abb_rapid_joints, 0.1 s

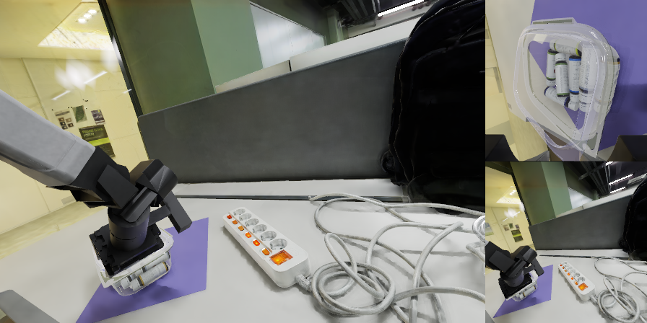R joints 3 108 56 -17 -46 28, 321 155 97, 21 73 -65, -17 -63 -76, 35. Camera 148 -328 329, 81 54 -23, 50 -84 -22
MoveAbsJ [3.3,108.3,56.3,-16.5,-45.8,28.2], vmax, fine, tool0;
g_MoveTo 35.2;

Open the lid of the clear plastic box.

MoveAbsJ [-0.9,109.3,49.8,-7.1,-58.8,29.8], vmax, fine, tool0;
g_MoveTo 34.5;
